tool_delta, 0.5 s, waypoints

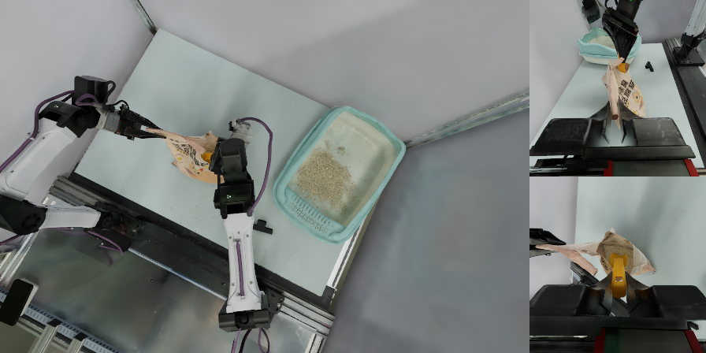R -141 678 138, -38 68 62, 84 53 -6, 21. L -305 653 204, 96 12 -26, -27 13 -95, 11. Camera 907, 1 99 11, 100 -1 0

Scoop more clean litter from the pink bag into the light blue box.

R502503510500512509479 L499502501499500497489
